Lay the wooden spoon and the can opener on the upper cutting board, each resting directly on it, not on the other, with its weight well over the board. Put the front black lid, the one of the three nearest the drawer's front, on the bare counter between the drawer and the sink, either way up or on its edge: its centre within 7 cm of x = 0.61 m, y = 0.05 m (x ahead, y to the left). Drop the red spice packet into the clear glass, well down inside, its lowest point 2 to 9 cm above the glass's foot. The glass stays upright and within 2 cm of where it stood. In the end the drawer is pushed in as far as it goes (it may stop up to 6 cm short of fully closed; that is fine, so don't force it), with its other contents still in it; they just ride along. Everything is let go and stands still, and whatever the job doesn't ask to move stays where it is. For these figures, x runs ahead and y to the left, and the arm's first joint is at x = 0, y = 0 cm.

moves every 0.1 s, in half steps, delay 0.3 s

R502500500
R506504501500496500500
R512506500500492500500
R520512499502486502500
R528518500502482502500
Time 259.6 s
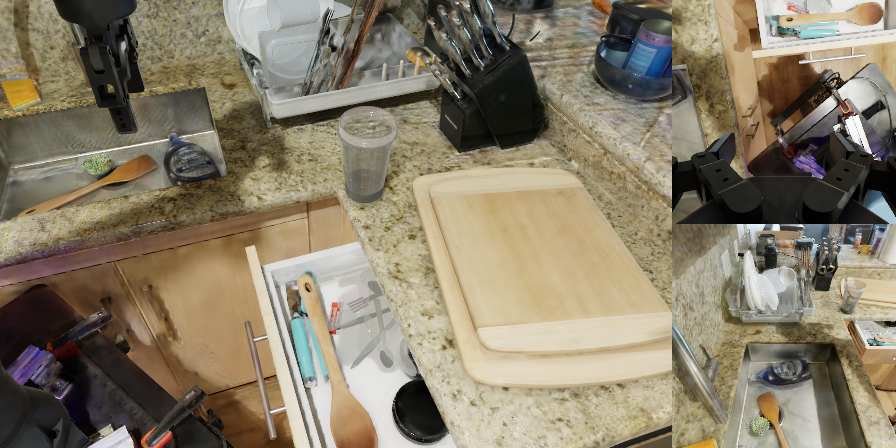C546 R441578371499600498520498402085

R536524500503476505500
R545530499503470505500
R553536496503464505500
R560542493503460505500
R566548492505456505500
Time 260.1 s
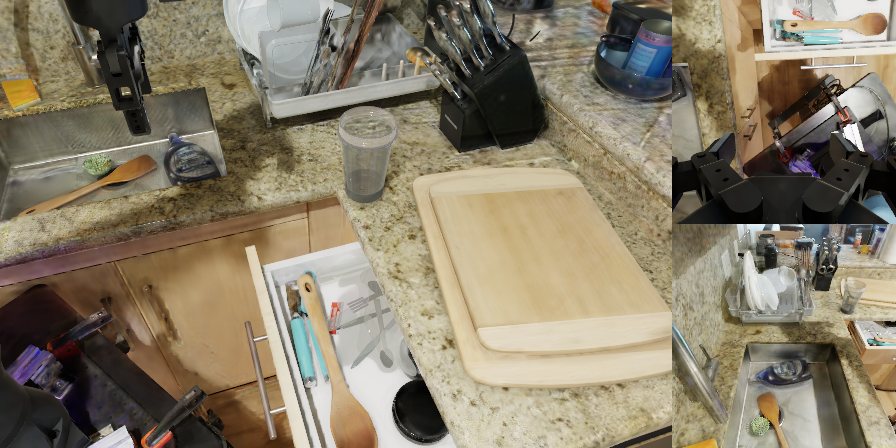C546 R445579371498600499529500404085

R571552489505452505500
R575556486507448505500
R580558482507444505500
R583562477509442506500
R585564473510440504500
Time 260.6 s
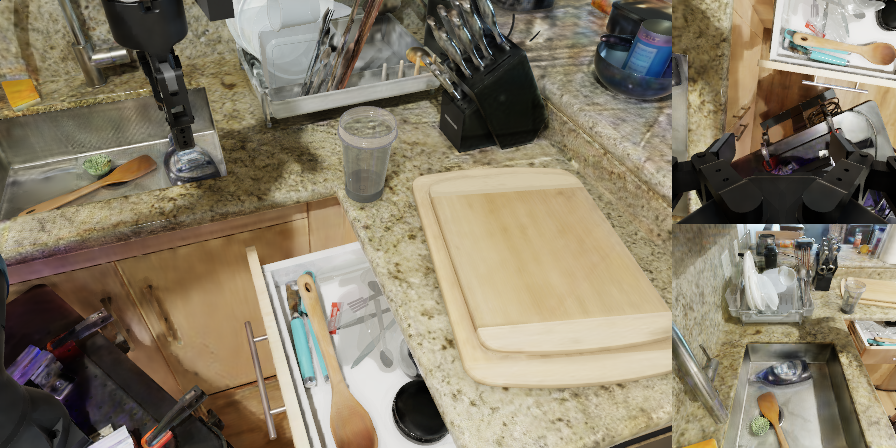C546 R454585371497600501550503413085

R588568470512438504500
R589570466512436502500
R587572461512434502500
R586574457512434500500
R585574453512434500500
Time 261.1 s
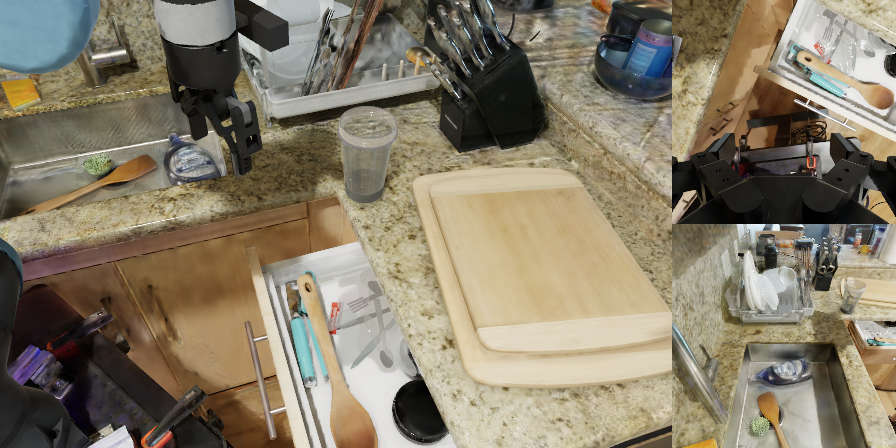C546 R467594367494600505574507433085

R581576448514434498500
R578574446514436498500
R574574443515436496500
R570574442513438496500
R566572442513440494500
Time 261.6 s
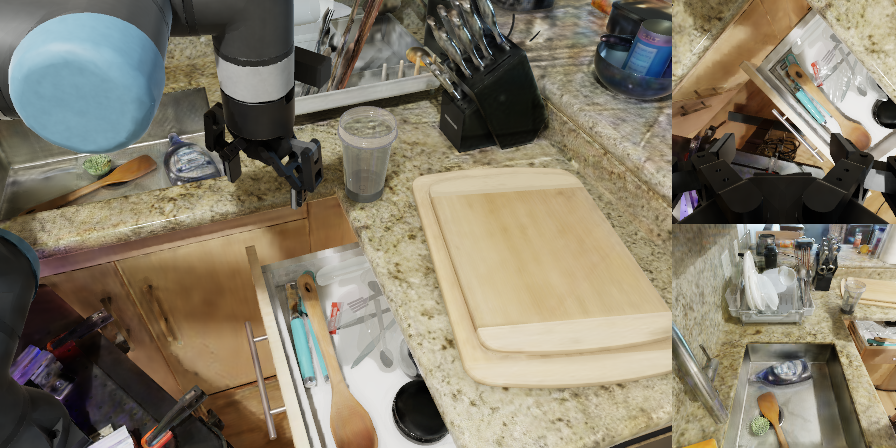C546 R481604360493599509592510463085

R560570441513442494500
R556568442513444494500
R550564443511446494500
R545562444511450494500
R539558447511454494500
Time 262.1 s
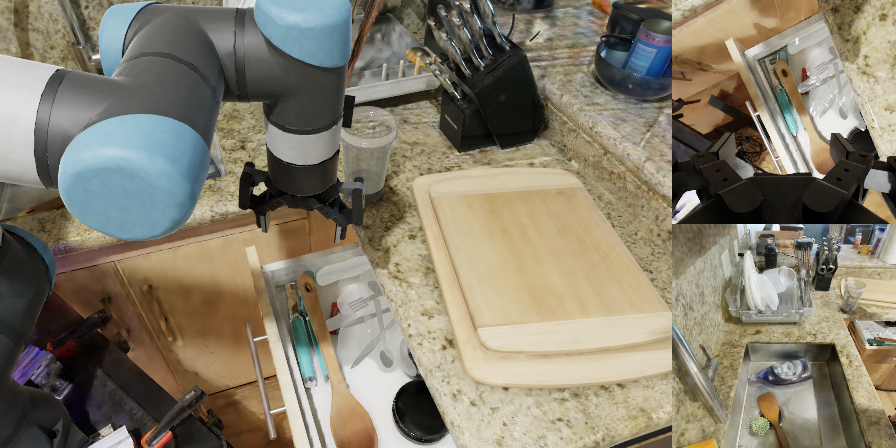C546 R491613352493599514600508495085

R534552451509458493500
R529548456509462493500
R524542461507468495500
R519536469507474495500
R512530474505480497500
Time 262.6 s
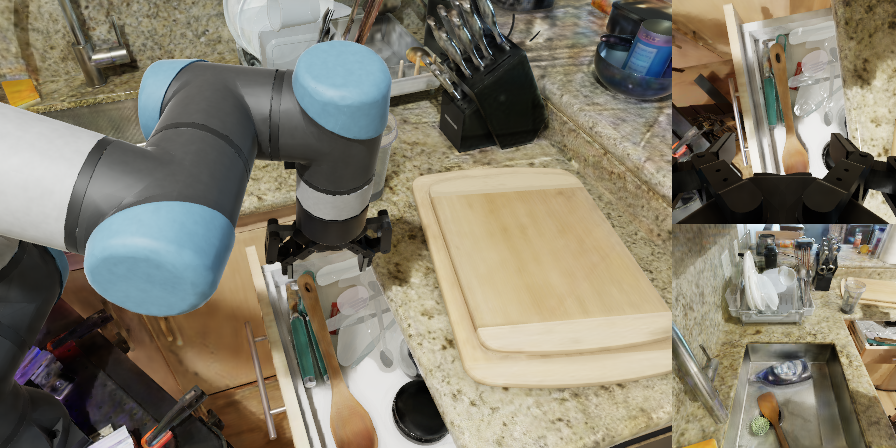C546 R498621344493598517598503520085

R507524481504486499500
R502518488502490500500
R499514494502494500500
R498510498
R496510497
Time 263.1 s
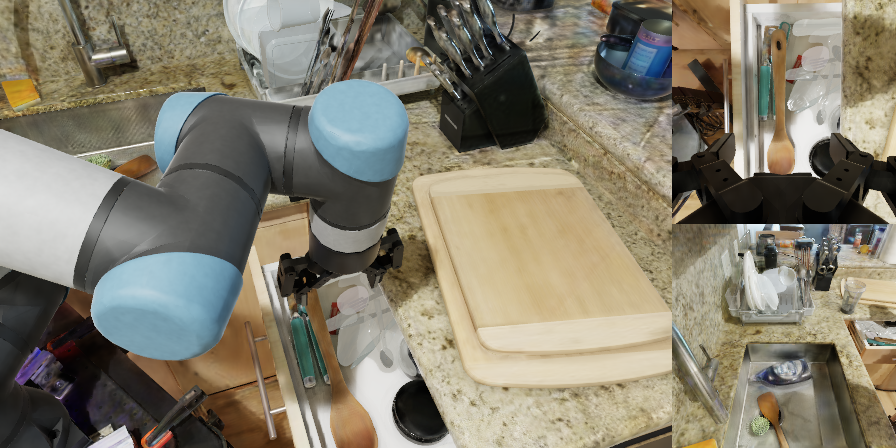C546 R501625340494598519595500532085

R496508499
R496508499
R496506499
hold
hold
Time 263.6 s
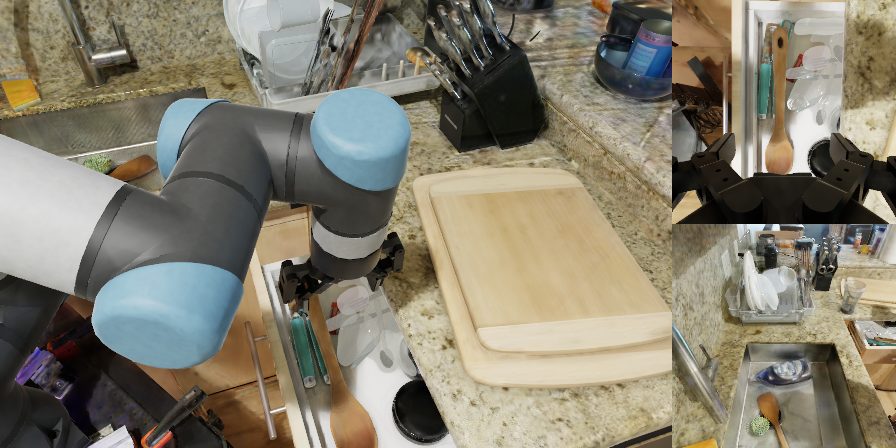C546 R501626340494598519594500533085

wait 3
R506516499
R513562496
R519624493
R516684488
R506718487
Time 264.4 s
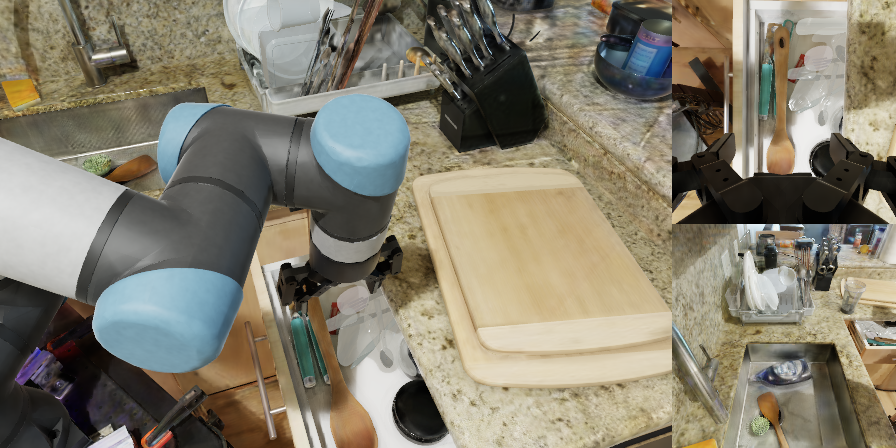C546 R501627339493598519594500533085

R492720489500502500500
R483682491
R483626495
R486574498
R492538499
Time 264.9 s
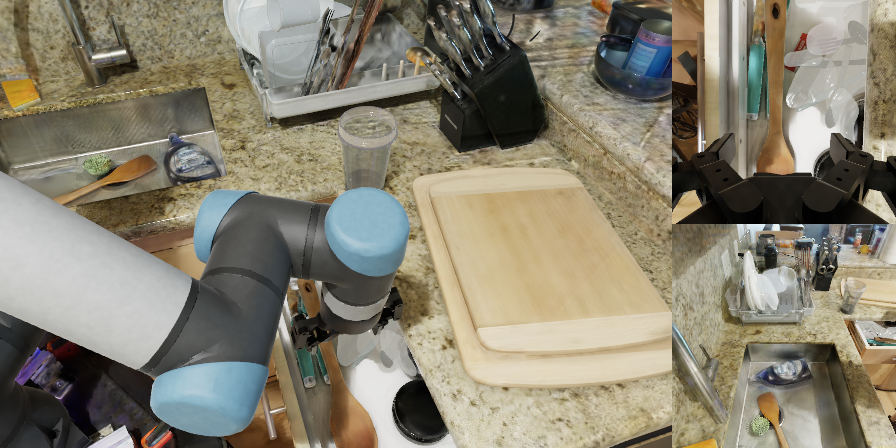C546 R503656338493598519595500532085

R496518499
R498508500
R498504500
hold
hold
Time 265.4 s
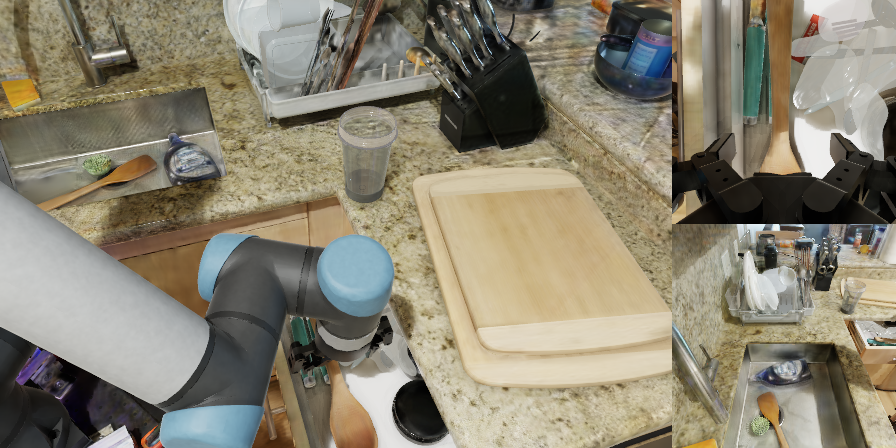C546 R501665338493598520595500532085

hold
hold
R500508498500500500460
R501518496500500500460
R503526496500500500460
R503530494
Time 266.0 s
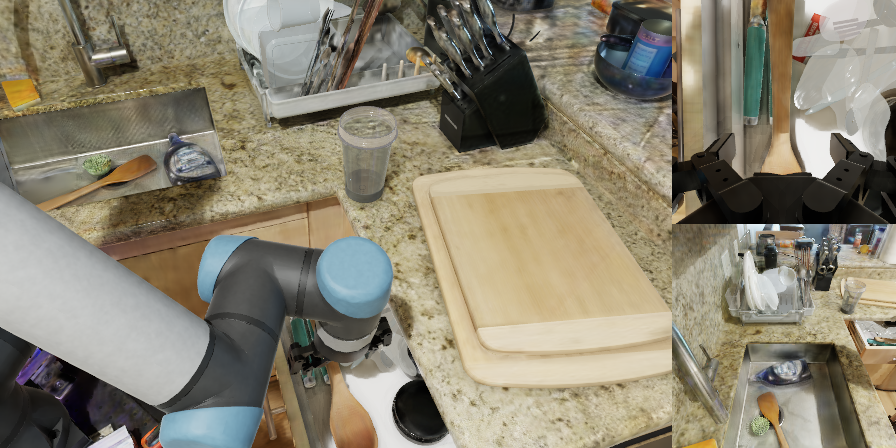C546 R501665338493598520595500532085

R501526496500500500463
R501526496500500500477
R501524496500500500491
R501524496500500500494
R500524498
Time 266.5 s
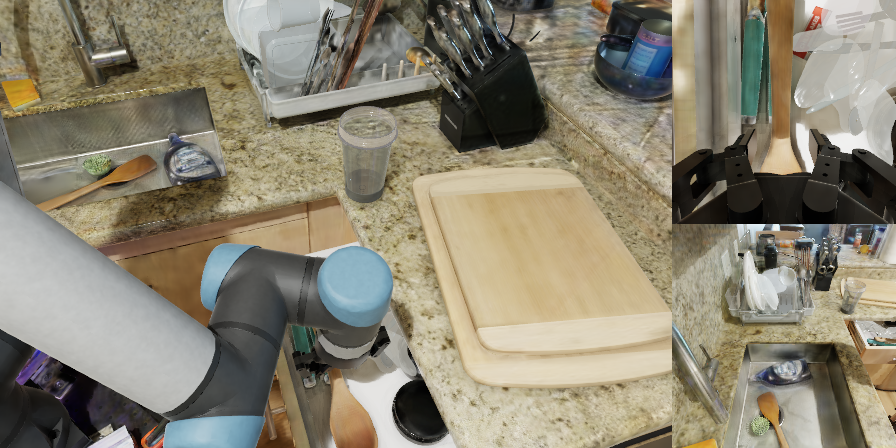C546 R501669337493598520595500532045

R500522498
R500522498
R500518498
R500518498
R500516500
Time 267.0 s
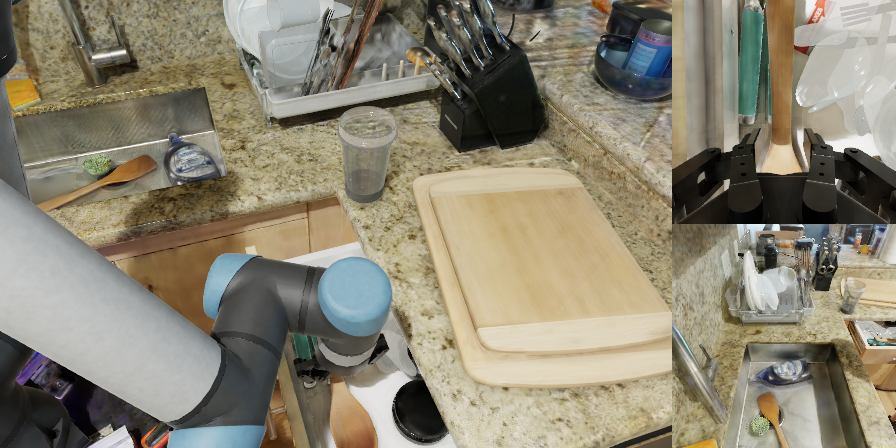C546 R501672336493598520595500532039

R500514500
R500514500
R500512500
R500512500
R500510500
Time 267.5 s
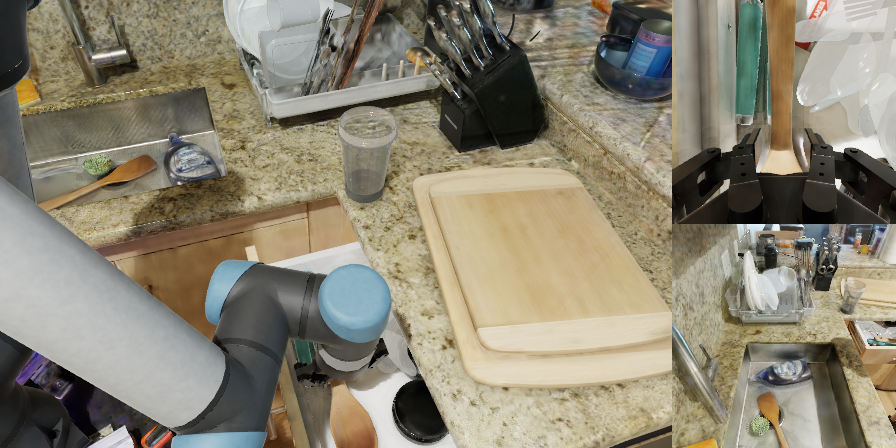C546 R501675336493598520595500532039

R500508500
R500508500
R500508500
R500508500
R500508500
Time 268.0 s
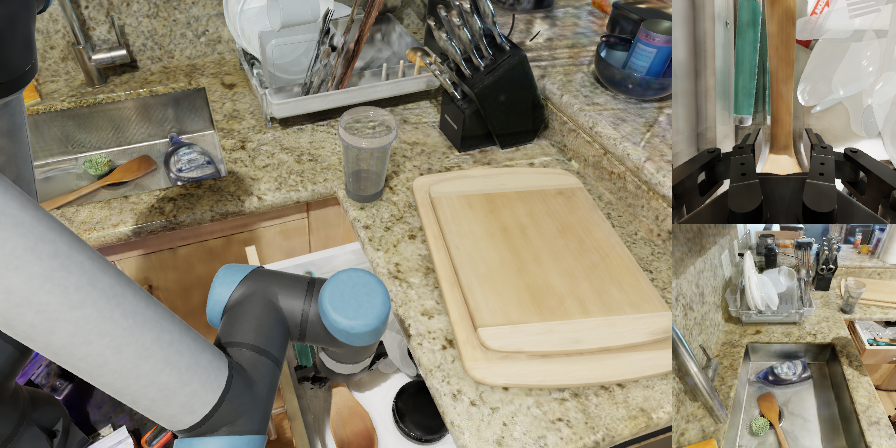C546 R501676336493598520595500532039

R500508500
R502508500
R502508500
R502508500
R500506500
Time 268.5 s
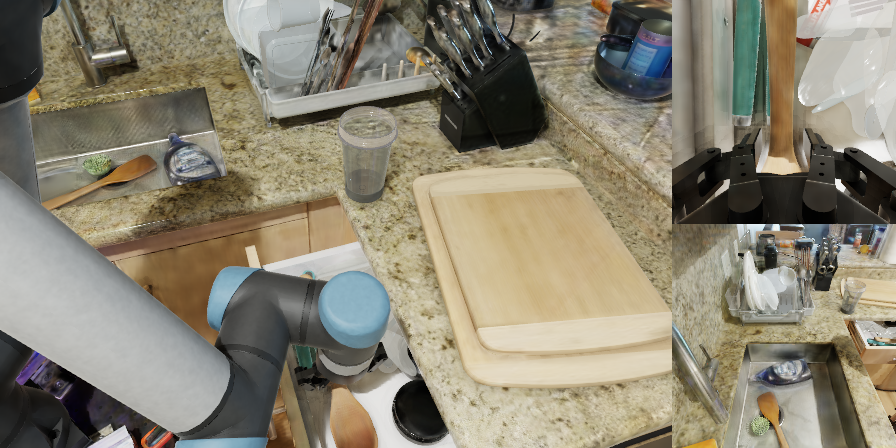C546 R501677336493598520595500532039

R500504500500500500461
R500504500500500500461
R500502500500500500461
hold
R500500500500500500471
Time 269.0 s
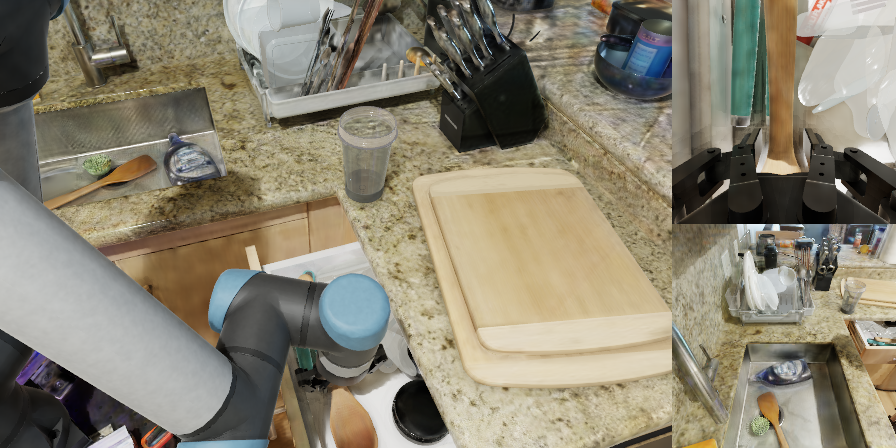C546 R501678336493598520595500532039

R500500500500500500475
R500500500500500500475
R500500500500500500475
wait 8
R504490501
R510460500
R517414497
R523362498
R521316497
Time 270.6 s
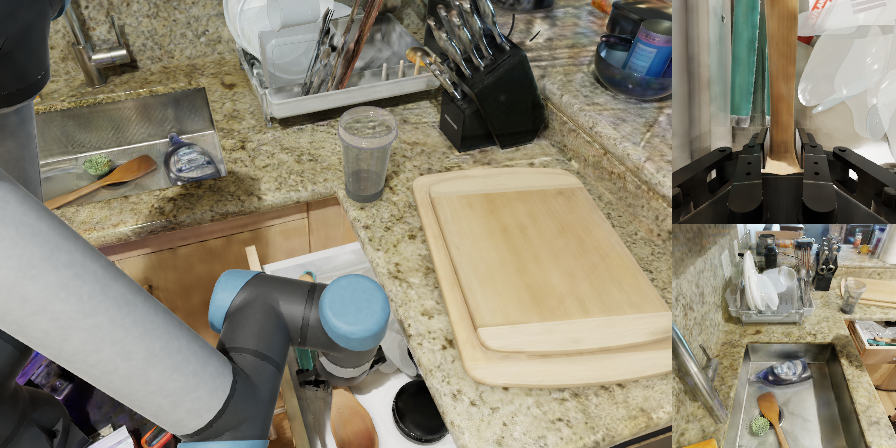C546 R501678336493598520595500532026

R512284498
R498274500
R488288502
R483328503
R486380502
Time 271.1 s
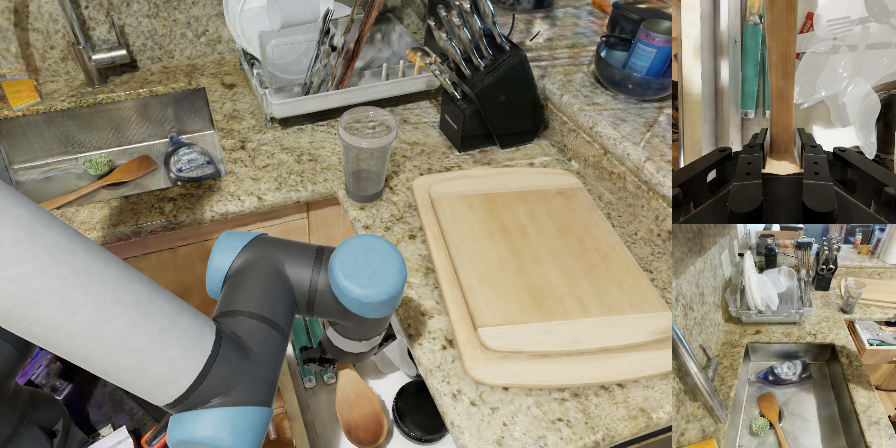C546 R503656336492598520595501532026

R492426501
R496458501
R500476500
R502484500
R504488501
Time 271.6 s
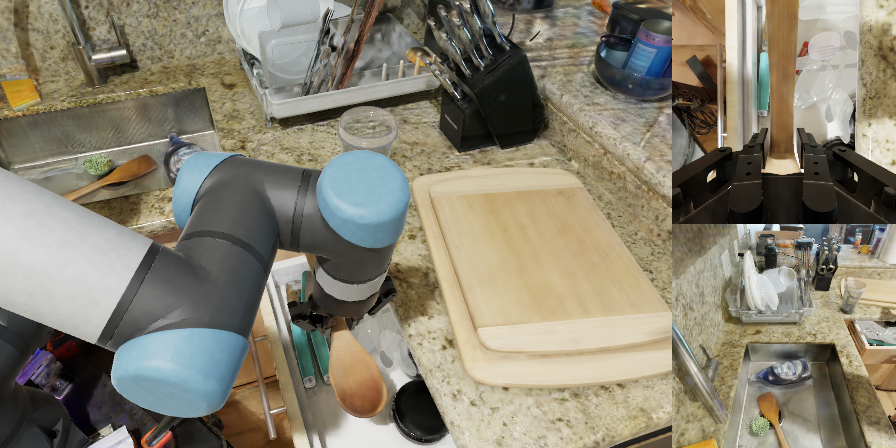C546 R501636336492598520595501532026

R504490501
R502494500
R502496500
hold
hold
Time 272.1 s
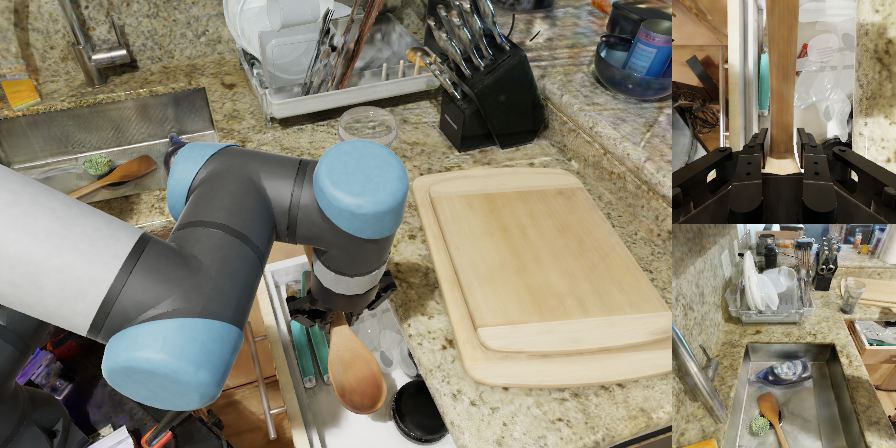C546 R501634336493598520595500532026

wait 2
R506500501
R524496502498500502490
R552488504496502501490
R588480510494504501490
R623474516492506501490
R656470525489508502490
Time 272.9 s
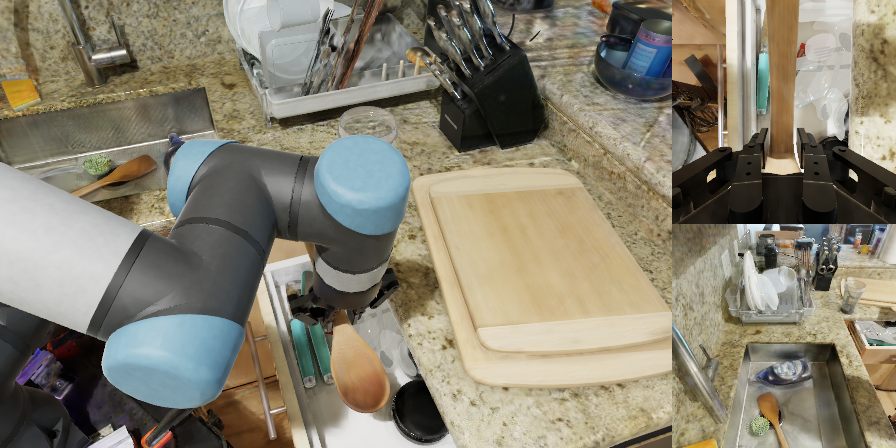C546 R503633336494598519595500532026

R685472536488510502490
R705476547488512502490
R719484561486514500490
R725494575486514500490
R723506588484516497490
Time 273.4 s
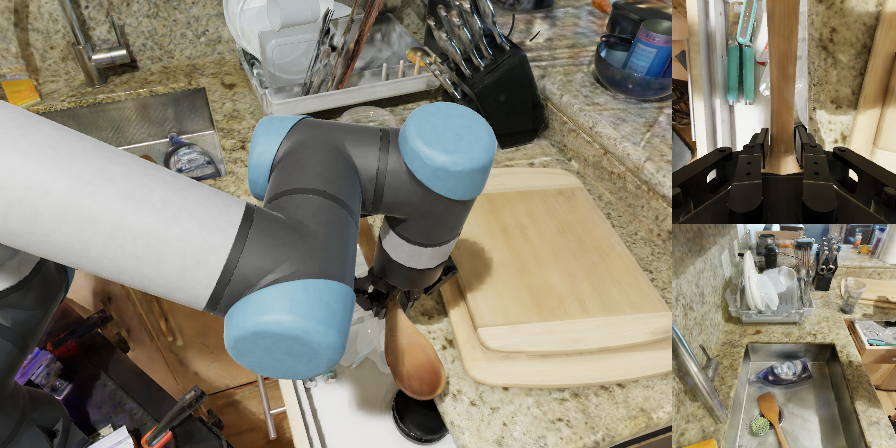C546 R525628339494599514596502528026

R715518599484516497490
R701528609485516495490
R682538614486514496490
R660544613488514496490
R636548609488512496490
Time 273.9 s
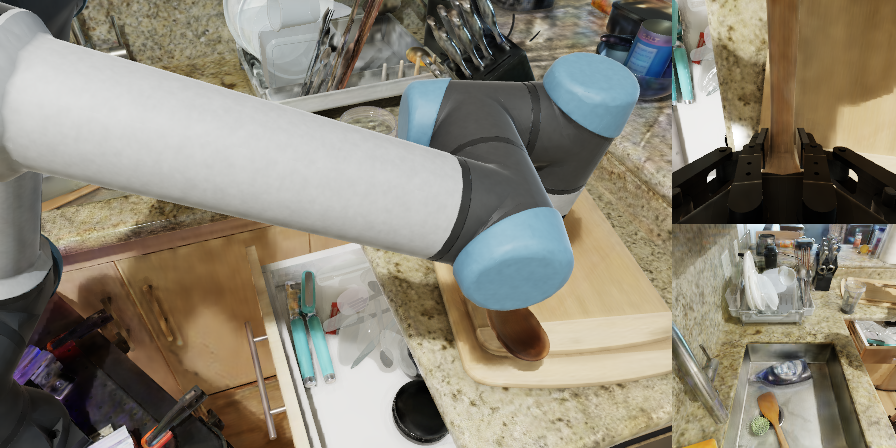C546 R558627351496600507598502520025

R612548597490510496490
R586544583492508497490
R559536562494506497490
R536528540
R518520525
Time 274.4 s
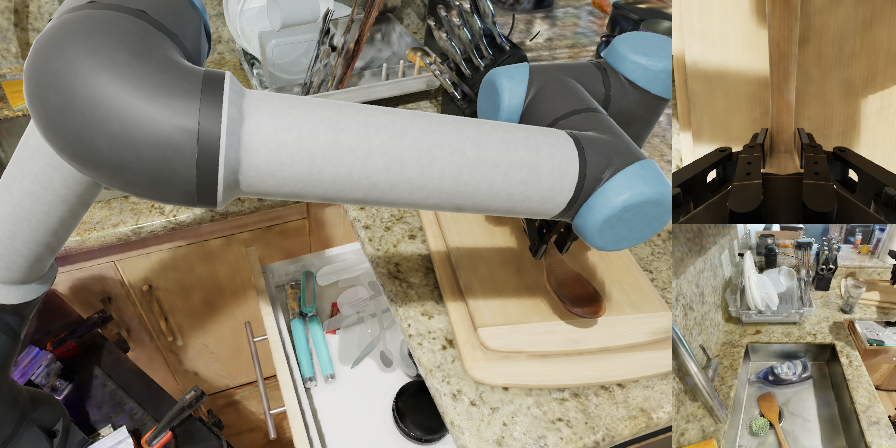C546 R581632366499600501599500513025

R508516513
R503514507
R499512504
R500508502
R498504500
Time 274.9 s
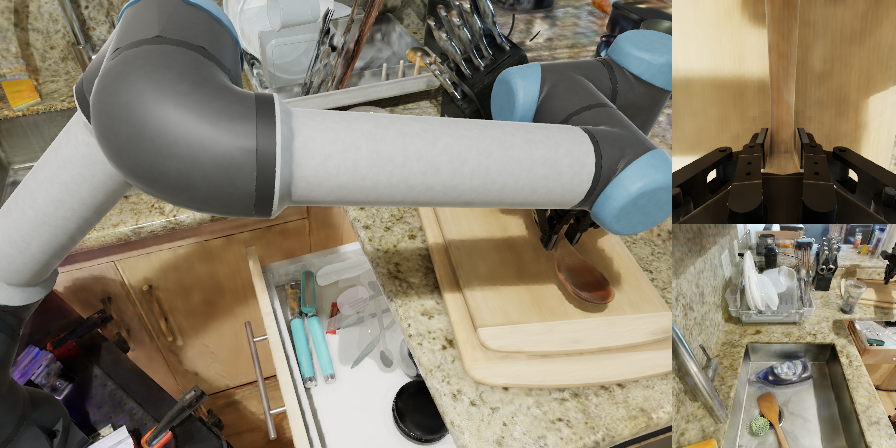C546 R585635371501600500599499511025

hold
hold
hold
hold
hold
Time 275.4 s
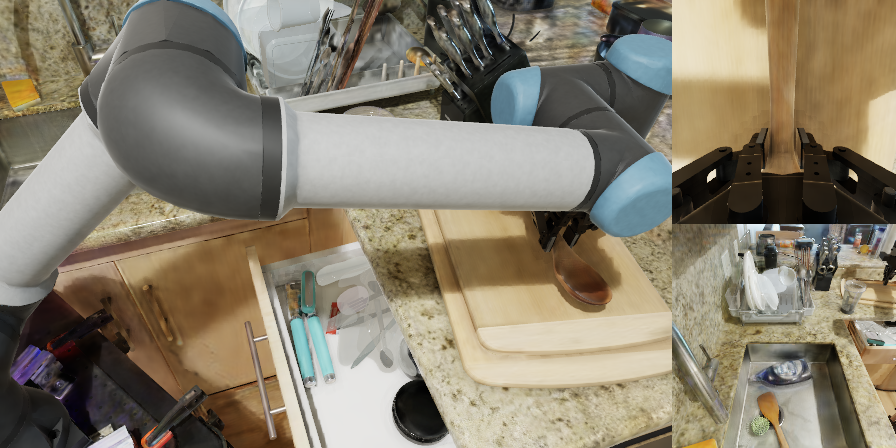C546 R585636372500600499599500512025

hold
R500496498
R500496498
R500498498
R502502498
R502506498
R502508498
R502510498
R500512498
R500512498
R500512500
R502510500
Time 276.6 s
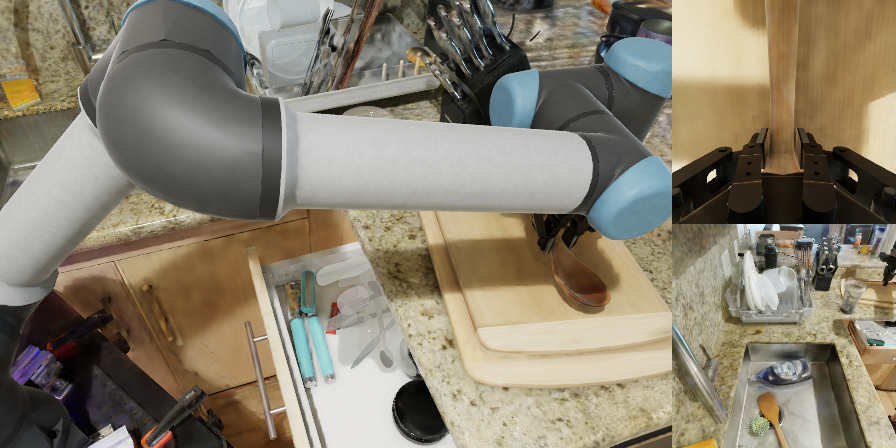C546 R585637372500600500599500512025

R502510500
R502512500
R502514500
R500516500
R500516500
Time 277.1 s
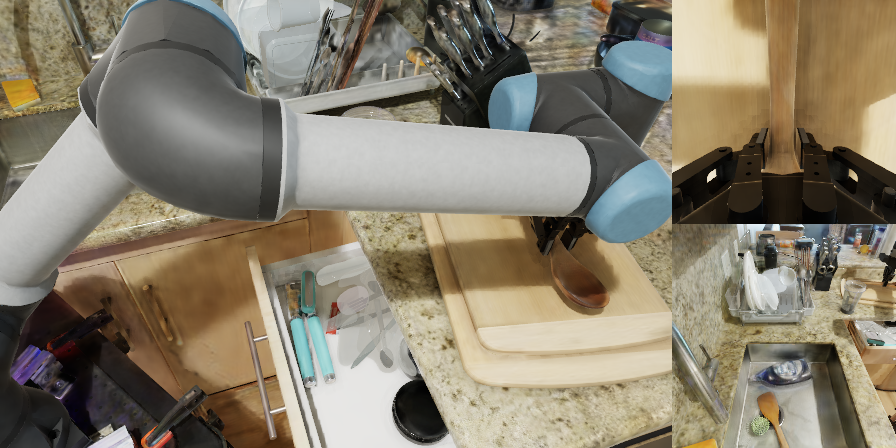C546 R585638372500600500599500512025

R500518500
R500518500
R500518500
R500518500
R500516500
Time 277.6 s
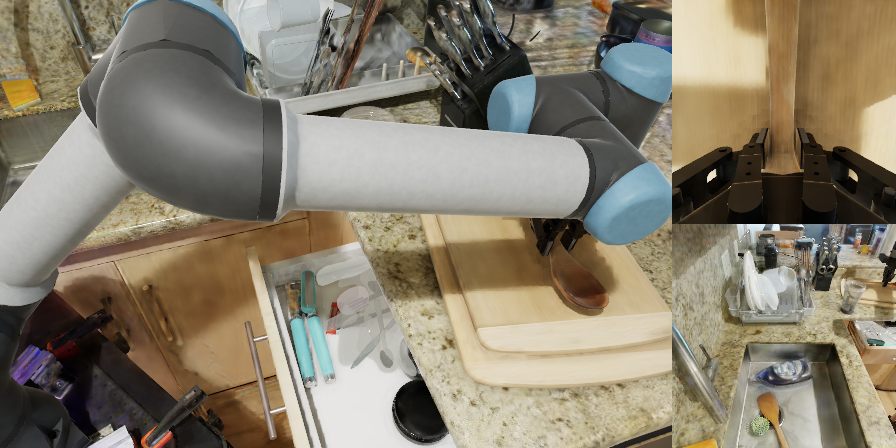C546 R585639372501600500599499512025

R500516500
R500514500
R500512500
R500510500
R500506500
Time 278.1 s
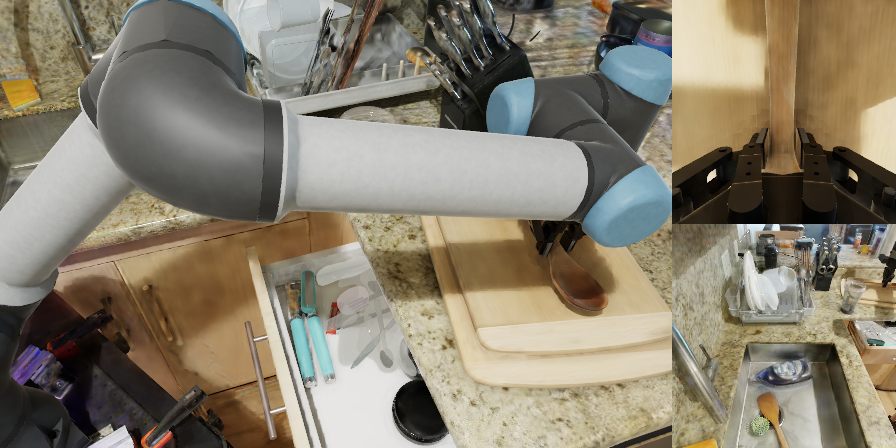C546 R585640372501600500599499512025

hold
hold
hold
hold
hold
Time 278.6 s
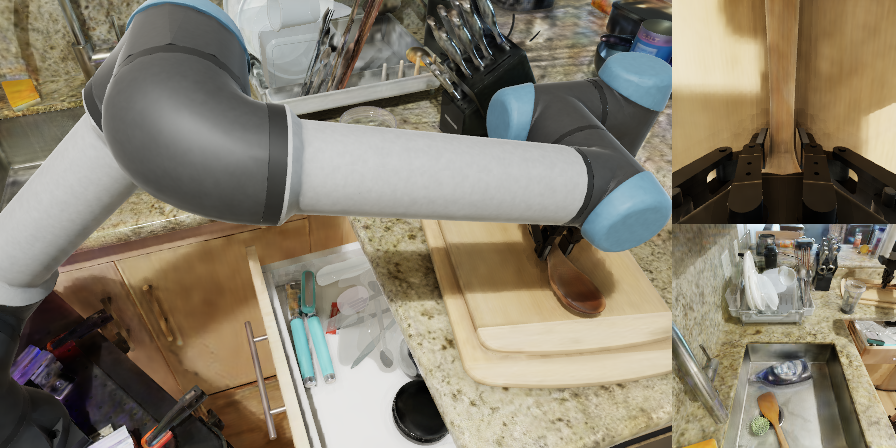C546 R585641372500600500599500511025

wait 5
R500496500500500500514
R500496500500500500513
R500496500500500500513
R500496500500500500513
R502496500500500500513
hold
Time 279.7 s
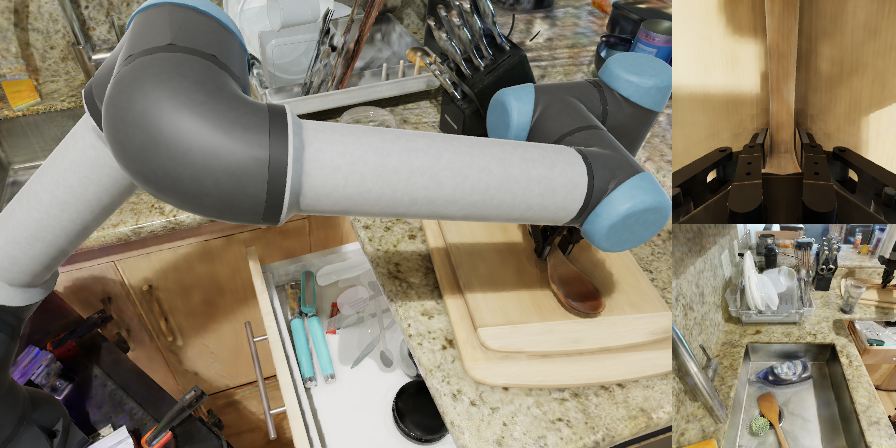C546 R585641372500600500599500511026

hold
hold
hold
hold
hold
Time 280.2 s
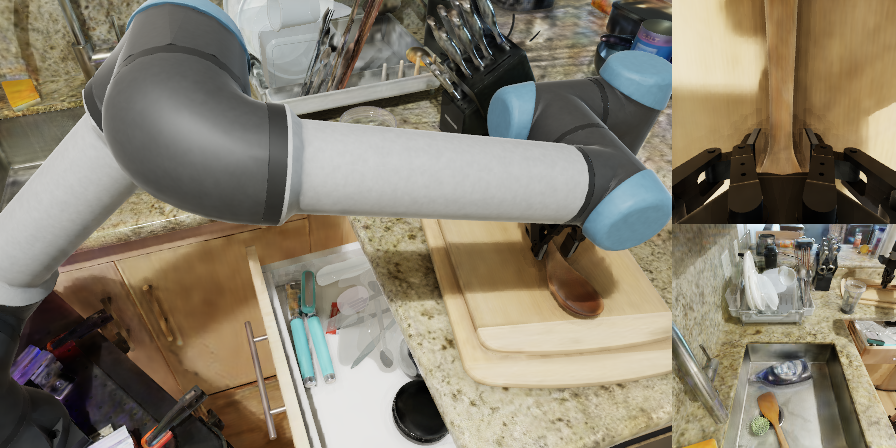C546 R585640372500600500599500511038

R500504500
R500492500
R500480500
R498468500
R498460500
R500452500
R500446500
R500444500
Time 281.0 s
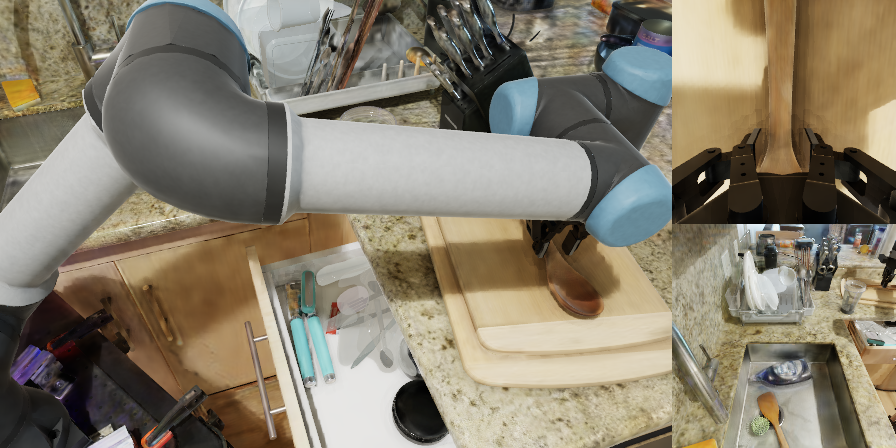C546 R585639372499600499599501511038

R500448500
R500460500
R500470500
R500480500
R500486500
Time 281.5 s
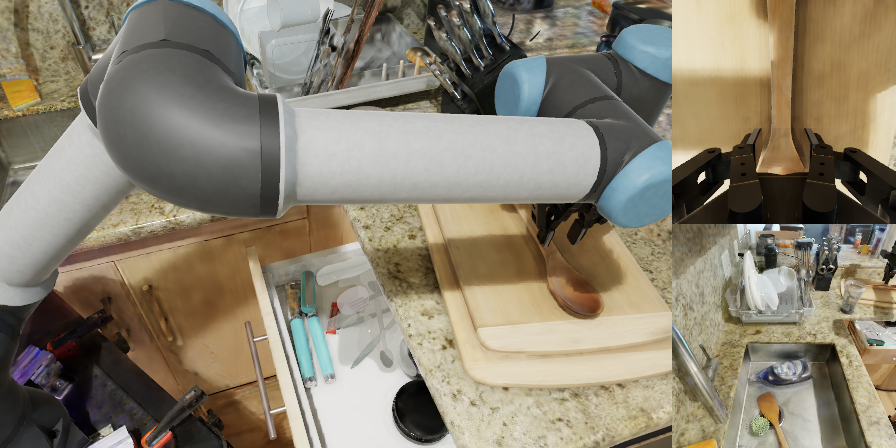C546 R585632372499600499599501511038

R500488500
R500490500
R500492500
R500494500
hold
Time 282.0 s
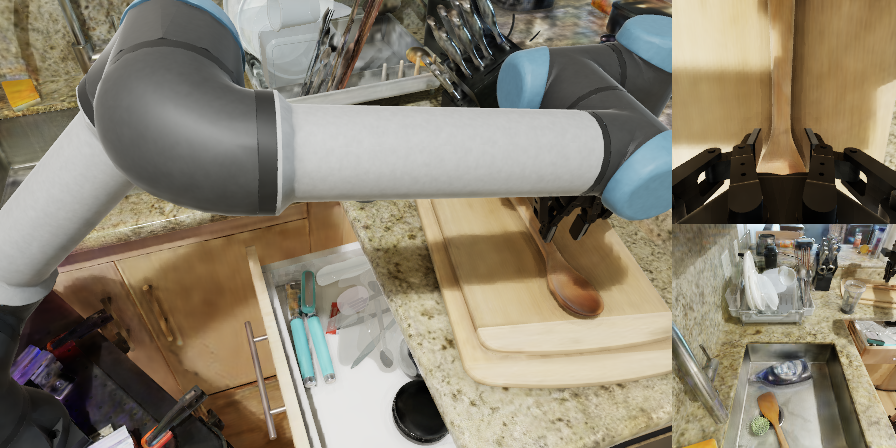C546 R585630372499600499599501511038

hold
hold
hold
hold
R496502497
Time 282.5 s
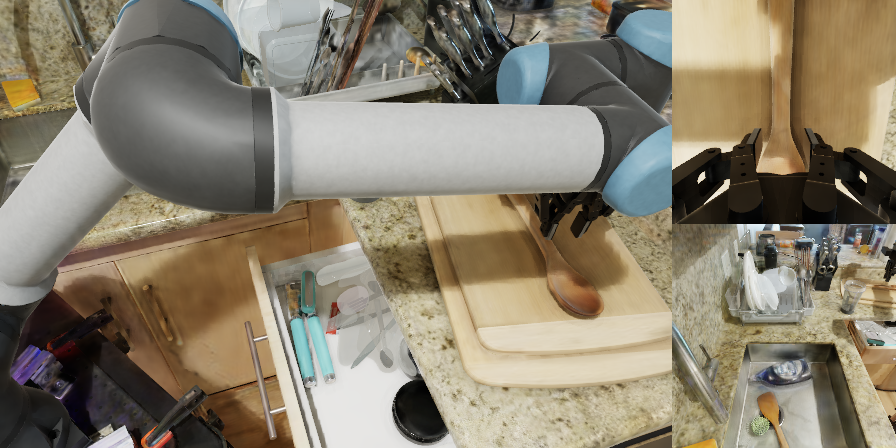C546 R585629372500600500599500511038

R485502494
R467502489500498502500
R442504483499496504500
R417506475499494506500
R388510468499492506500
R363516460499490508500
R335522455499488508500
R312528450497488508500
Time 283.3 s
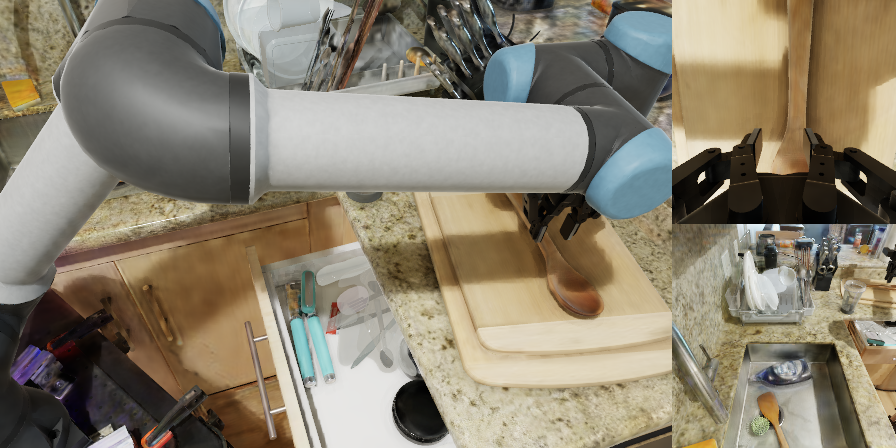C546 R577629370498600499599502513038

R290536448497486508500
R274542446497486508500
R262550446498486510500
R257556447498488510500
R257560449498488510500
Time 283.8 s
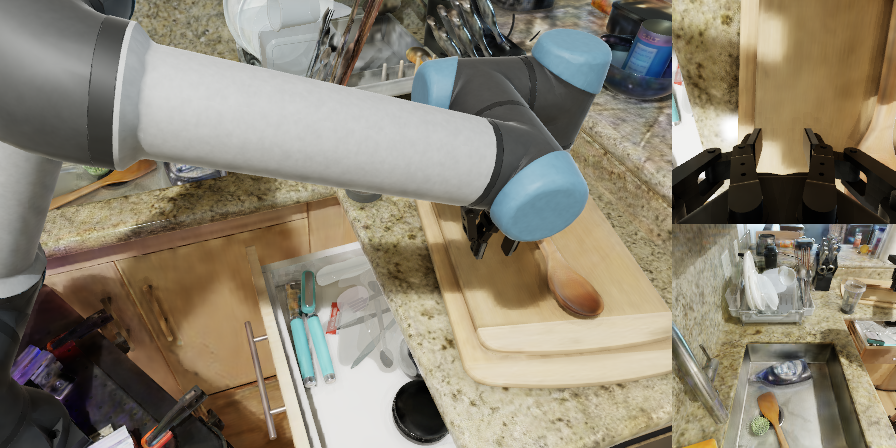C546 R551633363495600498598505519038

R267562452499488508500
R284560455499490508500
R308556461499490506500
R341548468499492506500
R382538477499494504500
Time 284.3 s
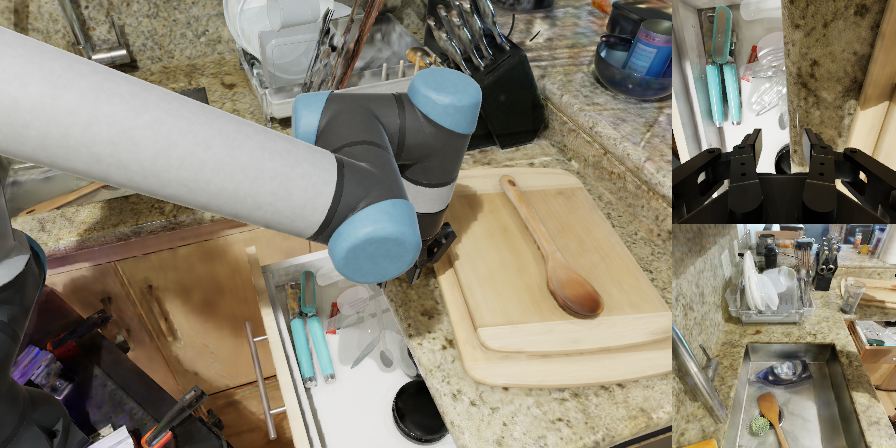C546 R516640355491600497596510526038

R423526486
R455516491
R477510494
R486506496
R494504497
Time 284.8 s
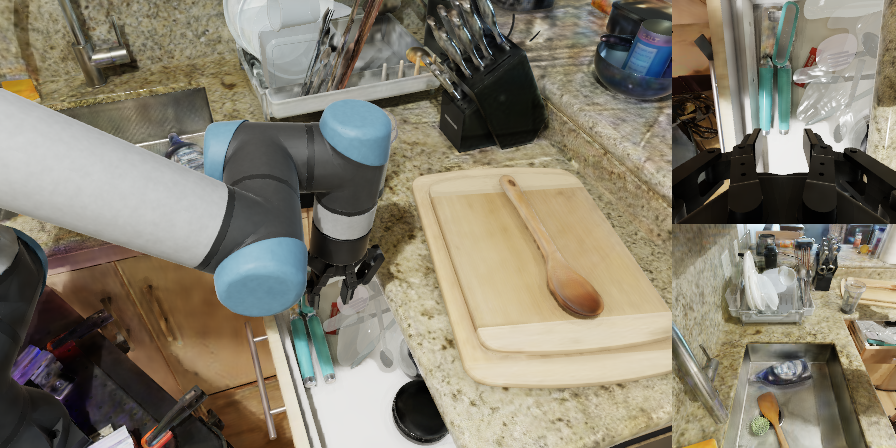C546 R497646352489599496595512529038

hold
hold
hold
hold
hold
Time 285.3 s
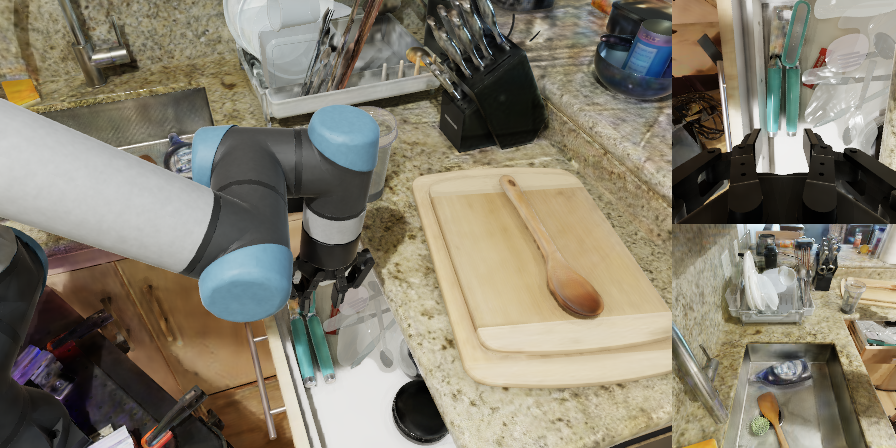C546 R495647351488599496595512529038

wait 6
R504532501
R510602500500504500500
R510666500
R506684499
R500648498
R496598497
R494554497
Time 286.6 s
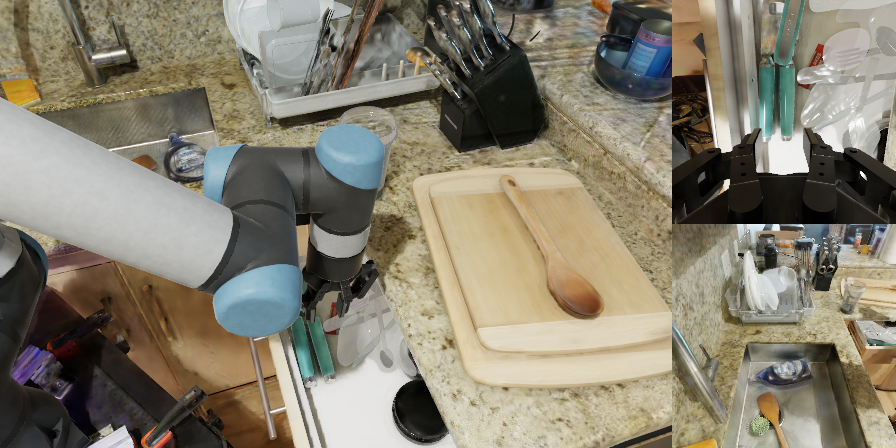C546 R497659351489599496595512528038

R494528499
R494514499
R496508499
R496504499
hold
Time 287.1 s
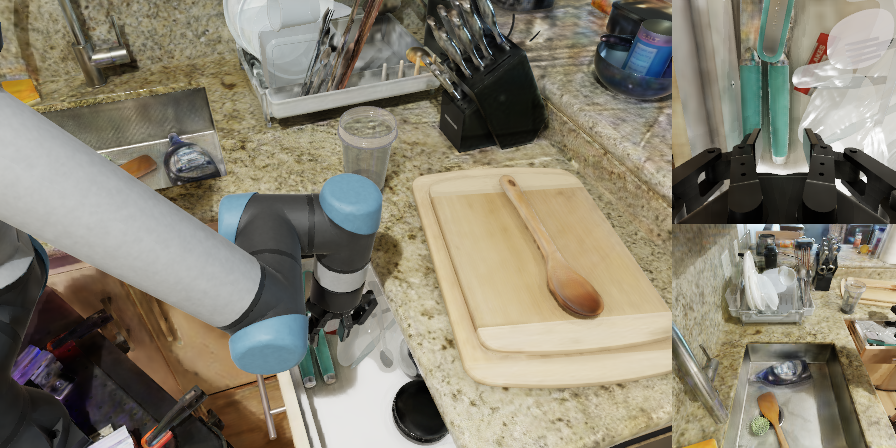C546 R497671351489599496595512527038

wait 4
R502504500
R502510500
R502518500
R502522500
R502520500
R500520500
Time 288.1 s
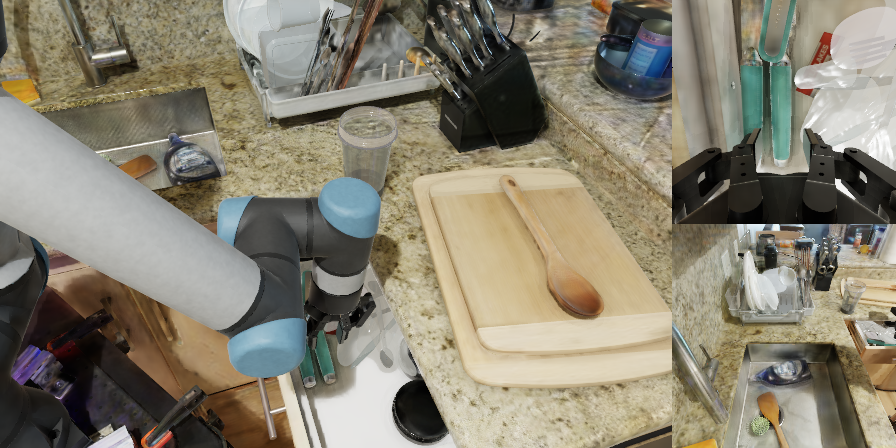C546 R496672351488599496595512527038

R500520500
R498520500
R498518500
R498518500
R498516500
